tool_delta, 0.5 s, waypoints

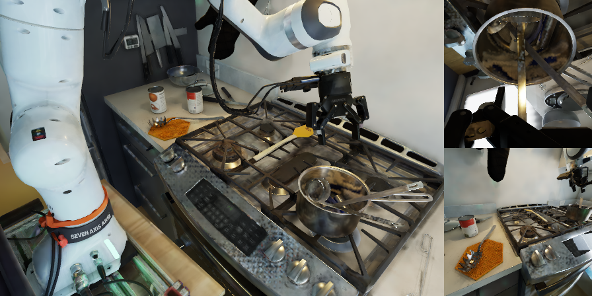R 279 376 539, 12 86 -49, 97 0 23, 88. Camera 629, -1 58 81, 100 2 0

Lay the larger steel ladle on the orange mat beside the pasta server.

R498490527499492499460
